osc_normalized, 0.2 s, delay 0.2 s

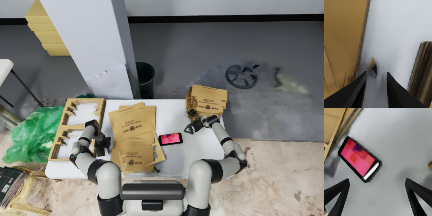R 485 -210 101, 11 60 -79, 66 -64 -39, 89. L 354 358 47, -27 -4 -96, -15 99 0, 32. Camera -81 -35 1260, 53 1 -85, -1 -100 -1

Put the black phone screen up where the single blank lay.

[-0.022, 0.064, -0.023, -0.080, -0.018, 0.117, -0.99, 0.004, 0.002, 0.004, 0.000, 0.000, 0.000, 0.29]
